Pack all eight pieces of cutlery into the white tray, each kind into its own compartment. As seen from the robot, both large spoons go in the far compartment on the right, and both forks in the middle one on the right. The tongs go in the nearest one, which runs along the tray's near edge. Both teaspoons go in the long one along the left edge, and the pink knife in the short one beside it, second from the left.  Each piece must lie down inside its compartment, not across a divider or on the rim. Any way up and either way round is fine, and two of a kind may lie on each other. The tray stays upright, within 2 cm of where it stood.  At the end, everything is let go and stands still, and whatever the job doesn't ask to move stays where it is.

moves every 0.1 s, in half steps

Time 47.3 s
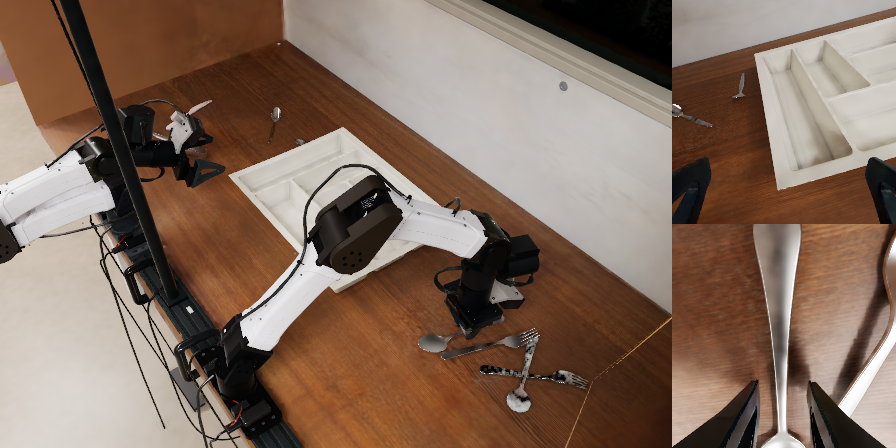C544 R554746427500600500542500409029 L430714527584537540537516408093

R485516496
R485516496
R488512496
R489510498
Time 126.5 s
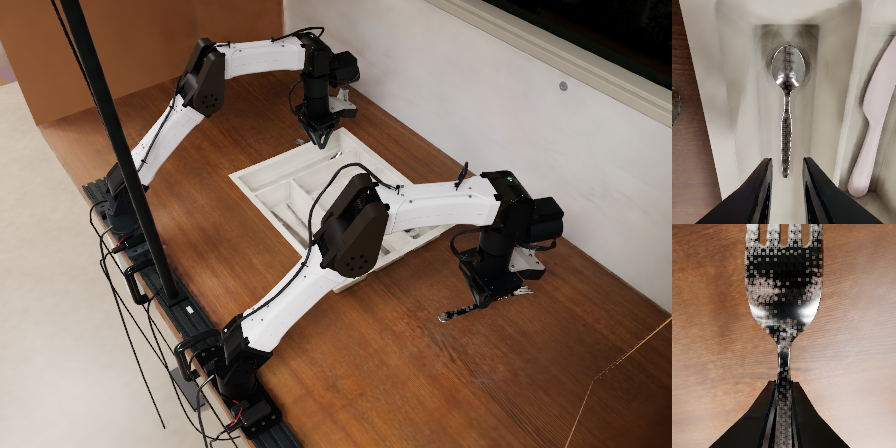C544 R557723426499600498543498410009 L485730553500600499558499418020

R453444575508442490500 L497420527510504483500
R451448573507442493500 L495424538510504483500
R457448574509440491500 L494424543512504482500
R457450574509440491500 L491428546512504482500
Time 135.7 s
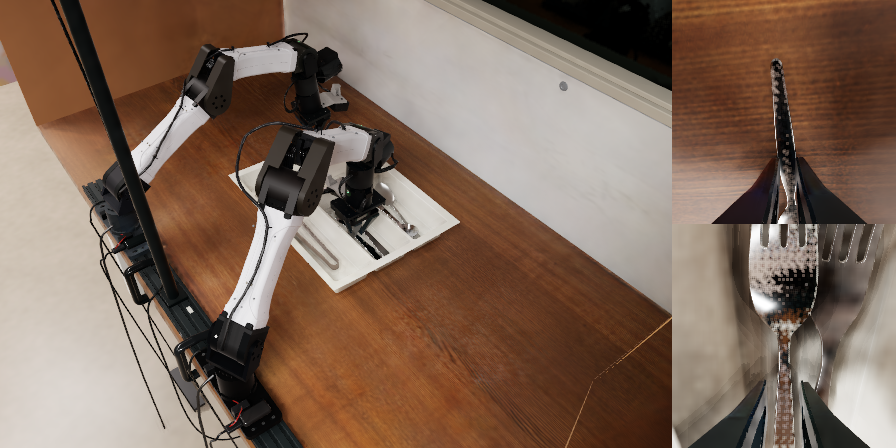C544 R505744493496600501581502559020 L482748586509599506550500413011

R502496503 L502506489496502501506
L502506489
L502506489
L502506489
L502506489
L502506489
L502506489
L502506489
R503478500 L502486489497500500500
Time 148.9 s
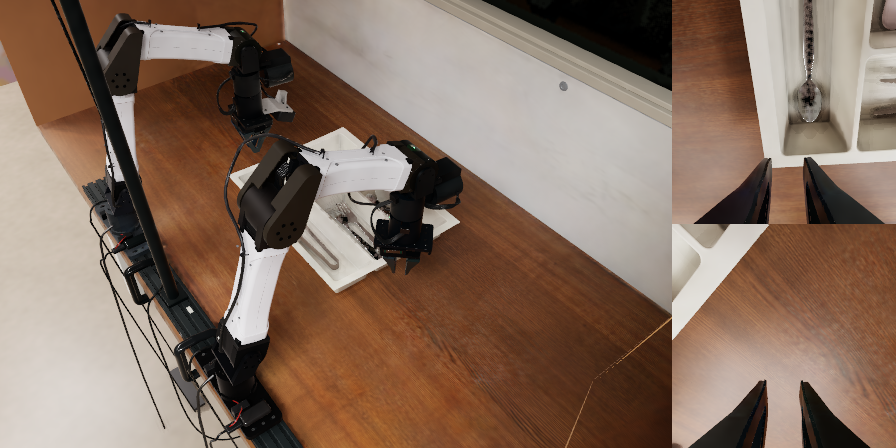C544 R524721444499600500599501485020 L448719536497600497551499414020

done
